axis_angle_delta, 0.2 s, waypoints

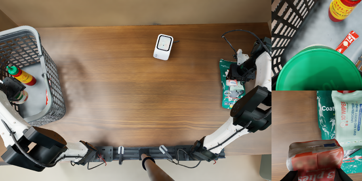R 345 -442 132, 1 0 -100, -14 -99 0, 41. L 250 548 231, 23 33 -92, 80 -59 -1, 67. Camera 37 37 912, 31 0 -95, -1 -100 0

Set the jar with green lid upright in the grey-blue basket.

right position: 0.8 -3.1 -1.6; rotation: 0.13 0.41 0.90 3.1; gripper: 3.7
left position: -0.6 0.6 -4.3; rotation: -0.34 0.00 0.94 2.5; gripper: 6.3
